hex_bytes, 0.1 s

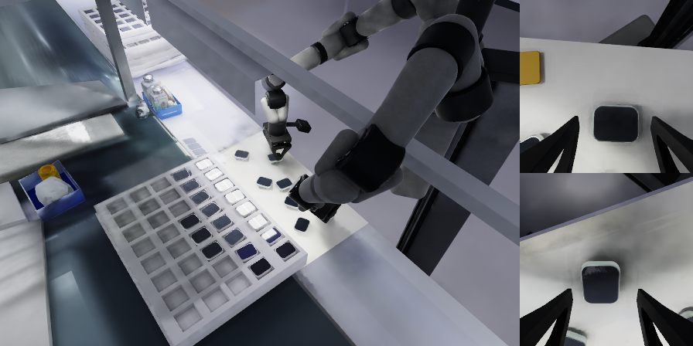R 53 823 911, 0 100 0, 28 0 -96, 56. L 184 817 670, 44 82 38, 65 0 -76, 62. Camera 846, 0 71 70, 100 0 0

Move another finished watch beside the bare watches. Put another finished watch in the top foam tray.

7F97F98048008008006237FB7F780F7FA80180A4E2
